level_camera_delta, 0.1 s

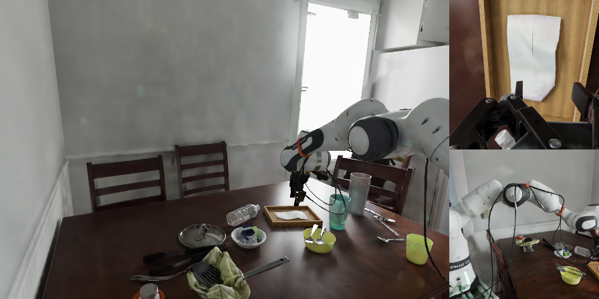R 330 483 1141, -3 96 26, 8 26 -96, 59. Camera 581, 0 22 98, 100 -2 0

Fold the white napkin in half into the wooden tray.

R502459484497499498529
